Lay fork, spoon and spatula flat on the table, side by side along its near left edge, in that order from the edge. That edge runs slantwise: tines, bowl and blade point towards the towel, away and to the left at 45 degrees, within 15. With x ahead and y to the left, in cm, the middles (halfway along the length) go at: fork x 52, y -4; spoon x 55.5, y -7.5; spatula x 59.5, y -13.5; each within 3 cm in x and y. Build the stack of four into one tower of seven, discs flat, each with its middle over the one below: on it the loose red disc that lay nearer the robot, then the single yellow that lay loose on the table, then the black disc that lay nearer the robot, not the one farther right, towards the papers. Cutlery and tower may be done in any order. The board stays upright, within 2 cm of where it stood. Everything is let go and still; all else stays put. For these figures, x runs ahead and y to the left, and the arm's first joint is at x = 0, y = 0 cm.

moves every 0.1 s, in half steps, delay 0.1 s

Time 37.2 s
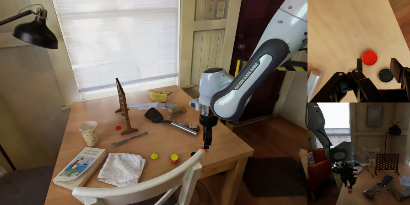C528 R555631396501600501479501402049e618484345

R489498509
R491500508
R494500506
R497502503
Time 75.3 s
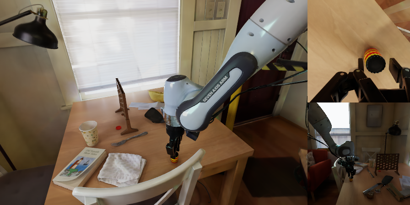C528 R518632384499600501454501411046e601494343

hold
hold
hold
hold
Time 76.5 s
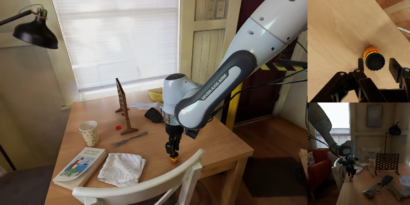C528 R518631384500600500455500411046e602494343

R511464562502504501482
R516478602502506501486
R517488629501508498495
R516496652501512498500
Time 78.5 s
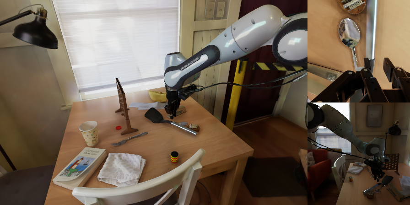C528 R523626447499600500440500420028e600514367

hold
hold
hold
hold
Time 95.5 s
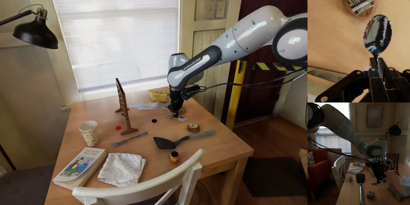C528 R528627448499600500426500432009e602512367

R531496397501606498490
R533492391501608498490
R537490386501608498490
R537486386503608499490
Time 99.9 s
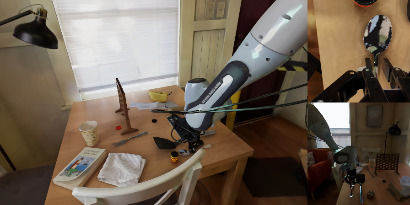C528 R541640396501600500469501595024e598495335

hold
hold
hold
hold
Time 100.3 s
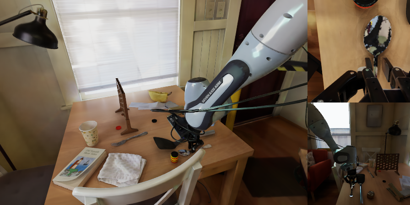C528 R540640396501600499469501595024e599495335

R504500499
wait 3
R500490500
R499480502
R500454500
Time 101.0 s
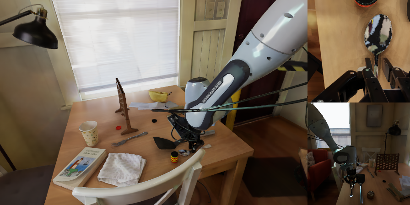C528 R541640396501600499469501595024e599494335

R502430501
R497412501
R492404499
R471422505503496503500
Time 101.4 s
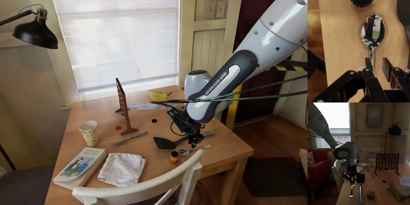C528 R540631397502600500469500595024e603491334

R452444512504494506500
R416472526508492507500
R387490539513490506500
R353504551517486507500
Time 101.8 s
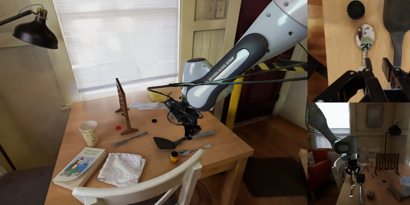C528 R534621398497600502467498594024e606487332

R332516559520484509500
R319526568522482511500
R315532573525480514500
R311534578525478519500
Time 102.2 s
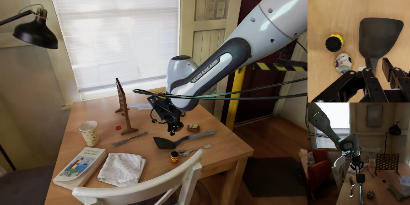C528 R513617403491599509461488591024e599494333

R309536579525478521500
R319536574522478517500
R326534570520480517500
R348540560516482516500
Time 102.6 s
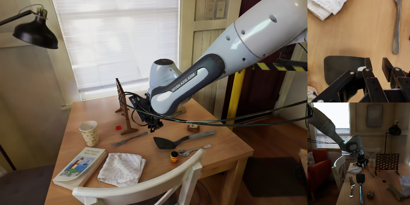C528 R490618411481596518456475586024e589506336

R368546552515484513500
R397554540511486510500
R421558531508488507500
R443552521504490506500
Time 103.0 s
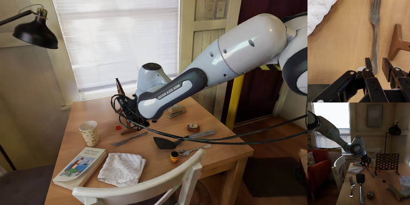C528 R475620417475594523453467582024e583518340

R459542516503492505500
R469532511501492503500
R474526508501494503500
R477526505501494503500
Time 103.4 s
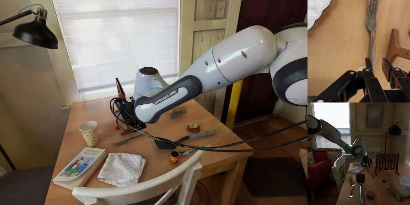C528 R472622419474593524453466581024e582523342

R482528503499494502500
R484526503499494502500
R488518505
R491506503
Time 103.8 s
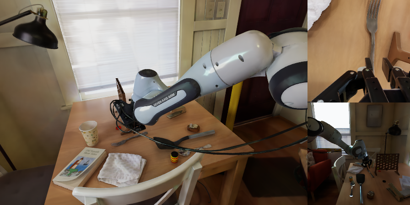C528 R470625419473593523451466580024e581526343

R492498499
R494494498
R497494497
R501496496
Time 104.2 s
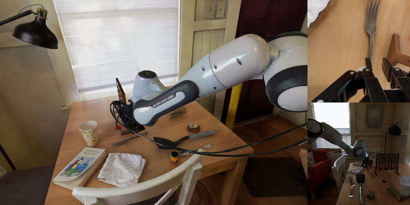C528 R469626419472593523451465580024e581528344

R503498497
R505500497
R505500497
R505500497
R505500497
R505500497
R499506504
R493512510
R484532518
R475548526
R473560525
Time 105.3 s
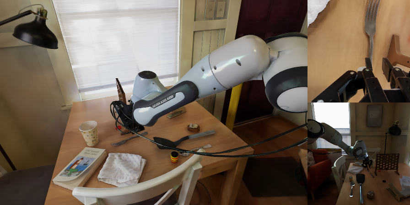C528 R469627420472593523451465580024e580529344

R477564520
R481556513
R482544509
R483528507
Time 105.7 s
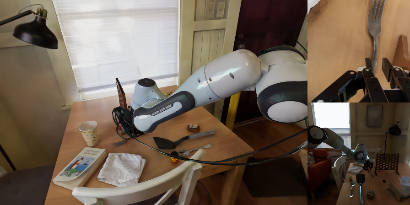C528 R468636422472593523450465579024e579537347

R483516507
R486508506
R487504506
R490502505
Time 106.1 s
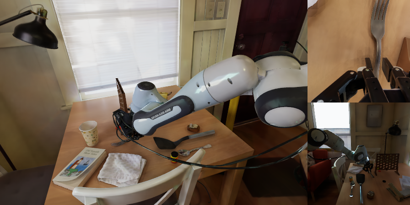C528 R467638422472593524450465579024e579540347

R490502505
R492504504
R492504504
R495504503
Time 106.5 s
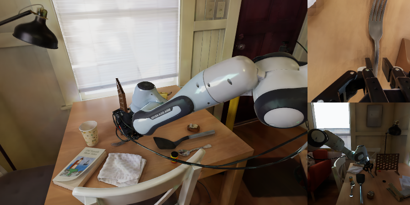C528 R466638422471593524450465579024e579541348

hold
hold
hold
hold
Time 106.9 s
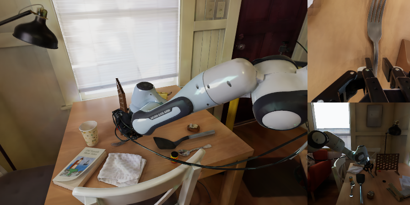C528 R465639423472593523451465580024e579543348

hold
R504500499
R504500499
R504500499
R504500499
R504500499
R504502501503502499493
R502504501501502498493
R502506501501502498494
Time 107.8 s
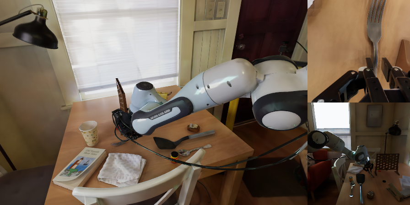C528 R465639423472593523451465580019e579543348

R502506501
R499504502
hold
R497502501502500501484
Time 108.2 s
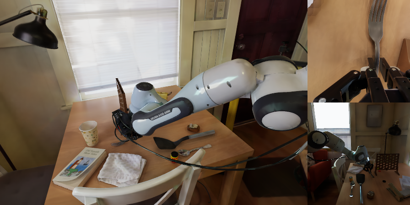C528 R466639423473593523451466580016e579543348

R497500501502500501484
R497500501502500501487
hold
hold
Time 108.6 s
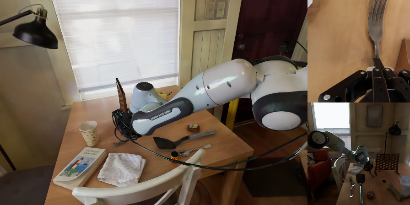C528 R465639423472593523451465580000e579543348

hold
R499494502
R499486502
R500460500
R502436501
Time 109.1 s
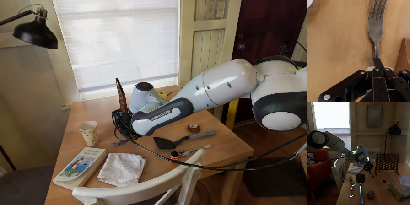C528 R465639423473593524451465580000e579542348

R515414492
R535398484
R560412471
R578430460
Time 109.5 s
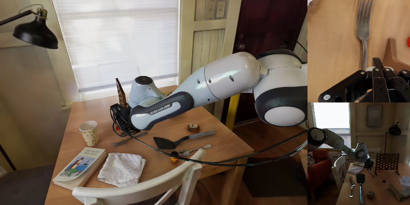C528 R465630424471592526452463580000e579538347

R578456460
R571474462497496497500
R556486470497496497500
R541488477
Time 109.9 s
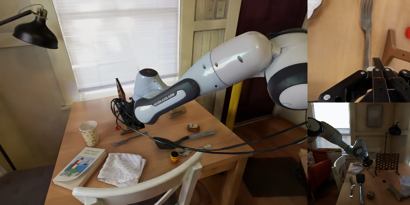C528 R471624421473593525453464581000e581526343

R529488482
R521486486499494502500
R516484488499494502500
R516484488499494502500
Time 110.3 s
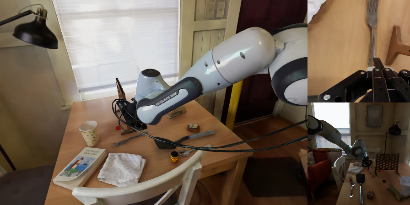C528 R474624420473593525453465581000e582523342

R515488486
R515496486
R514504490
R510510495
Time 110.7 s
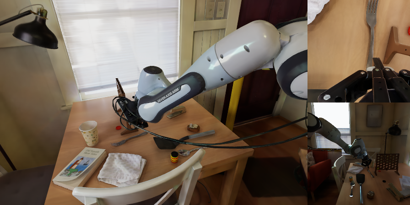C528 R475621419472593524451464580000e583520341

R504510501
R499508504
R494504504
R492500504
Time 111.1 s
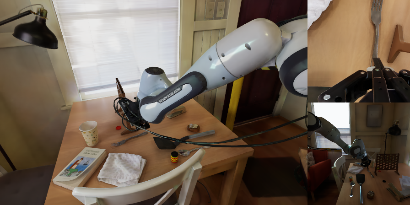C528 R476623418473593524451465580000e583519341

R492500504
R492500504
R492500504
R494500504
R494500504
R494502504
R494502504
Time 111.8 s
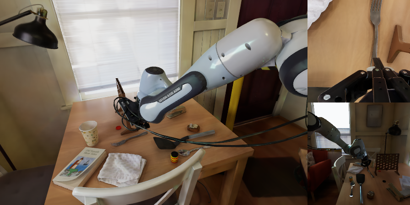C528 R476622418472593524452465580000e583519341

R495504503
R497506501
R497506501
R500504500
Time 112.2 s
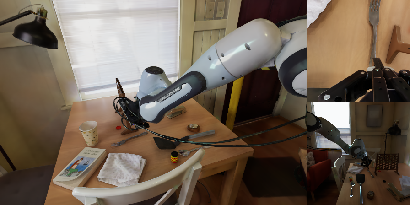C528 R476622418472593524452465580000e583519341

hold
hold
hold
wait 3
R497500501497502501528
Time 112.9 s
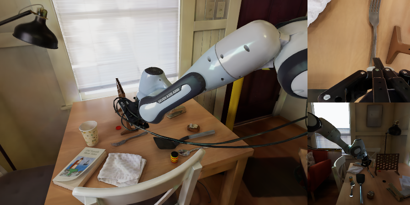C528 R475623418472593524452465580000e583520342

R493500502492502504528
R482500505481508513525
R472500510473512519516
R461508517464516528507
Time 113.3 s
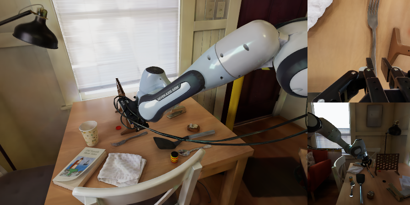C528 R474622418469593520455467583025e584520344

R453514521459518535500
R452534520461518538500
R452552520462518538500
R457564516473516533500
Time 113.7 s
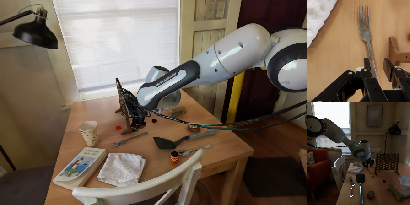C528 R469624420455589504467479592028e586524353

R462568513481514527500
R470564507490510518500
R476556503496506511500
R479544500502504507500
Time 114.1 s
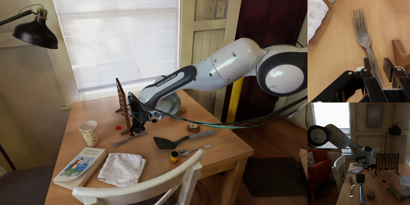C528 R466633422444583497475487596028e587533361

R484534499
R486524498
R490518499
R492512499
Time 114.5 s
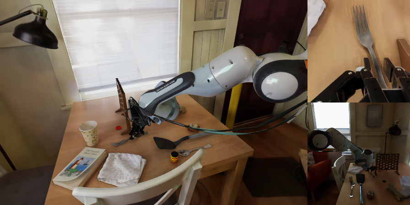C528 R464638422443582497476487596028e586538361

R494508500
R494506500
R494506500
R496506499
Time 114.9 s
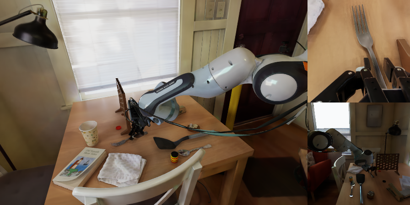C528 R464639423442582498477486596028e586539362

R497506497
R499504497
hold
hold
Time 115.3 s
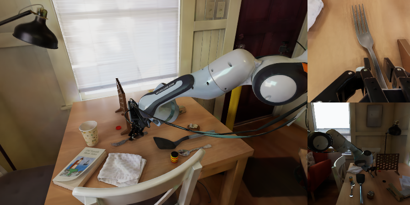C528 R463640422442581499477485596028e586539361

hold
hold
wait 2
R502500501498500499471
R502500501498500499471
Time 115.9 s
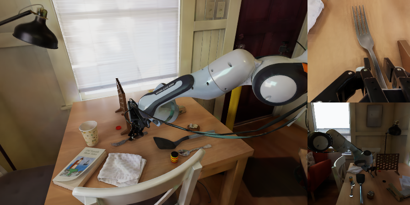C528 R463639422442581499477485596026e586540361

R502500501498500499475
R502500501498500499485
R503502499499500497490
R503504499499500497490
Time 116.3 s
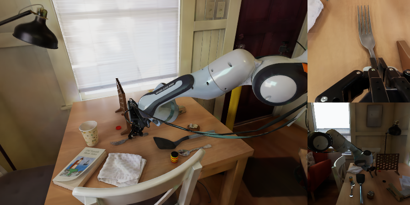C528 R463639422442581499477485596009e586540361

R503504499499500497490
R503502497
R503502497
R501502496
R501502496
R501502498
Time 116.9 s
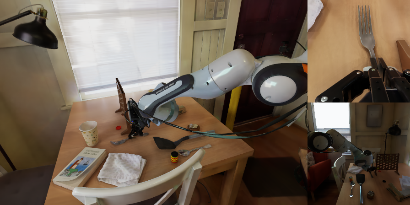C528 R463639423442581499477485596009e586540361

R501502498
hold
hold
hold
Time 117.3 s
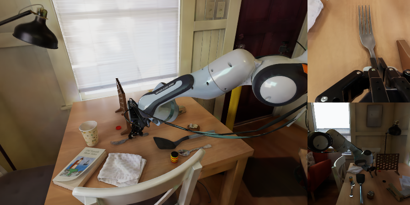C528 R463639422442582499477485596009e586540361

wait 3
R501494498
R501484498
R503456499
R503428499
R514404494
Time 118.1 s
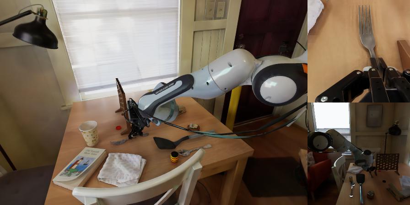C528 R463638422443582498477486596009e586539361

R531388489
R567404473
R600424458
R637450441
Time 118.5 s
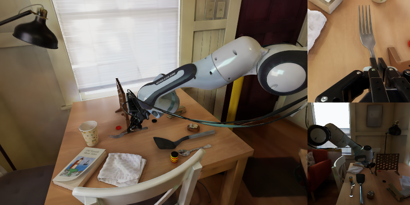C528 R464627422442582499477486596009e588530360

R662464428
R682472418
R693472411
R699468411506498500491
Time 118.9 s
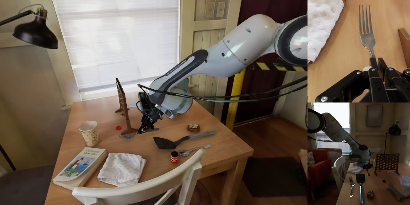C528 R481626415442581497479488597009e596513360

R701466411507498498491
R702466414509498497491
R702468416509496497491
R698470419510496495491
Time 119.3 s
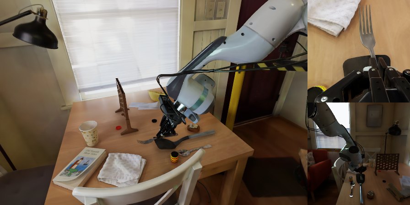C528 R504625403440580497481490598009e610499362

R697474423510496495491
R685476429513496494491
R671476431512496495491
R644480437511494497491
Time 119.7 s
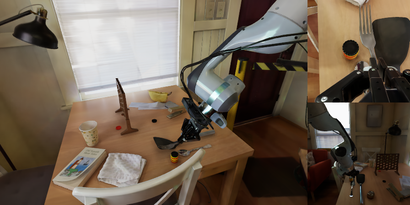C528 R528625394441581498482489598009e621489359

R625484446509494497491
R596490462509496497491
R576498474509496499491
R553496486509496499491
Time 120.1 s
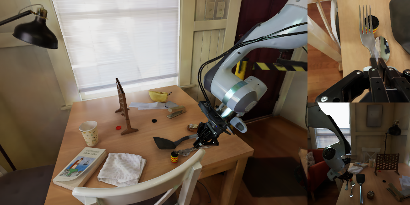C528 R542626386442581497481489598009e627483353

R538492493509496499491
R528488498509498499491
R523484499509498499491
R523484499509498499491
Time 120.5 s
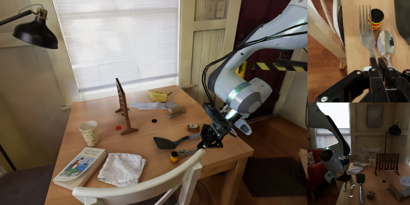C528 R545627385442581497480489597009e627482352

R521484499509498499491
R521486500509498499491
R517488499506498500491
R513494500
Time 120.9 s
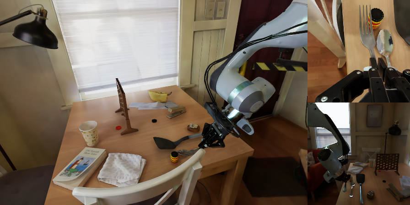C528 R547625385442581499479486597009e628481350

R506498500
hold
R496504501
R494504500
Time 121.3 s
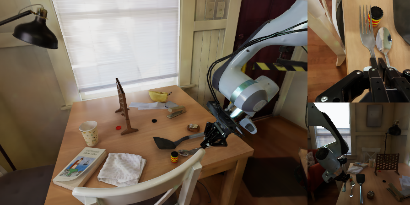C528 R549624385442582500479485597009e629480348

R494504500
R496504501
R496504501
R496504501
R496506501
